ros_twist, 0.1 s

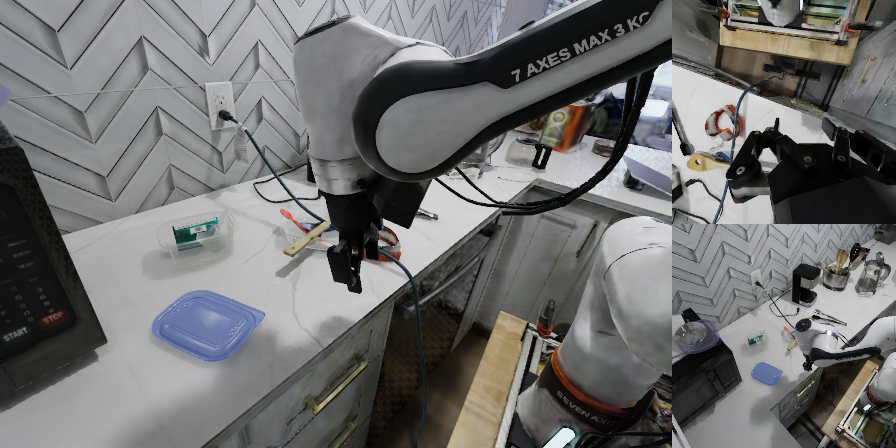R 346 144 111, -15 -19 -97, -20 97 -16, 76. Camera 155 508 446, 49 -70 -52, -80 -60 5

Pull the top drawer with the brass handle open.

twist: {linear: {x: -0.080, y: 0.118, z: -0.119}, angular: {x: -0.41, y: -0.12, z: 0.80}}
gripper: {position: 0.063}
